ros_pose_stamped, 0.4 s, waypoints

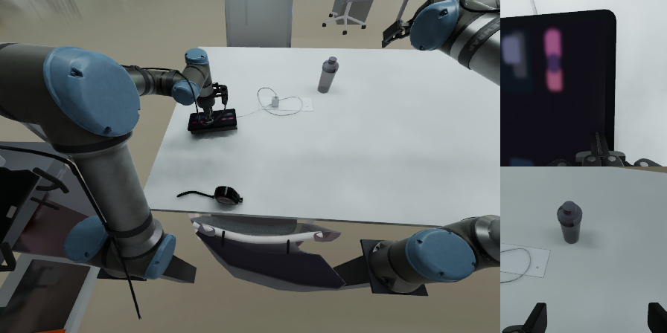R 598 -427 404, 57 3 -82, 11 -99 4, 88. L 557 226 74, 0 0 -100, -98 -17 0, 0. Camera -114 2 760, 54 4 -84, 5 -100 -2
right_pose: {position: {x: 0.5984, y: -0.4274, z: 0.4040}, orientation: {x: 0.952, y: 0.060, z: 0.299, w: 0.001}}
right_gripper: {position: 0.0876}
left_pose: {position: {x: 0.5566, y: 0.2264, z: 0.0739}, orientation: {x: -0.766, y: 0.643, z: -0.001, w: 0.001}}
left_gripper: {position: 0.0003}

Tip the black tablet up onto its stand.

right_pose: {position: {x: 0.5974, y: -0.4278, z: 0.4040}, orientation: {x: 0.952, y: 0.061, z: 0.298, w: 0.001}}
left_pose: {position: {x: 0.5419, y: 0.2240, z: 0.0699}, orientation: {x: -0.765, y: 0.643, z: -0.024, w: 0.027}}
left_gripper: {position: 0.0004}
